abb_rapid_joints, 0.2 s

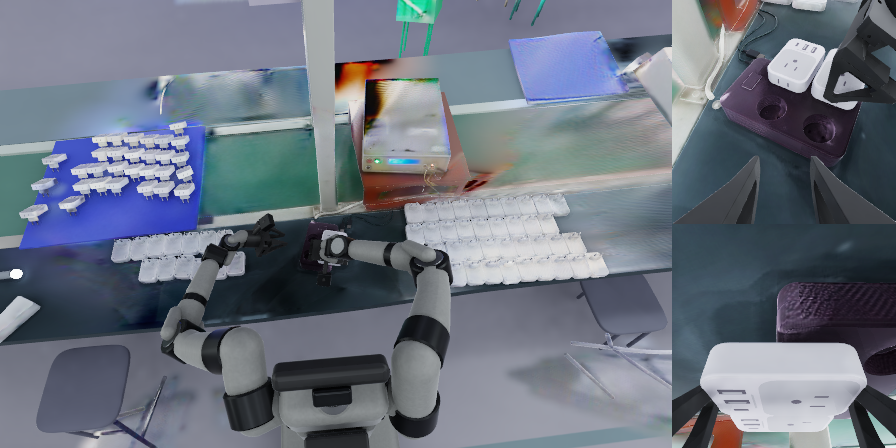R joints -66 18 -88 -78 -47 -5 -55, 500 -16 66, 37 -8 -93, 23 97 1, 82. L joints -28 41 -29 -79 22 0 -63, 542 139 116, 20 -84 -51, -97 -23 0, 34. Camera -138 -11 1255, 54 -2 -84, -7 -100 -2
T_ROB_R: MoveAbsJ [-66.4,18.0,-87.8,-77.6,-46.5,-4.6,-54.7], vmax, fine, tool0;
T_ROB_R: g_MoveTo 81.8;
T_ROB_L: MoveAbsJ [-27.9,40.9,-29.1,-78.9,22.5,0.0,-62.7], vmax, fine, tool0;
T_ROB_L: g_MoveTo 33.8;

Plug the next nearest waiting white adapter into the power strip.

T_ROB_R: MoveAbsJ [-65.3,17.8,-88.3,-77.3,-46.9,-3.8,-54.6], vmax, fine, tool0;
T_ROB_R: g_MoveTo 40.7;
T_ROB_L: g_MoveTo 34.6;
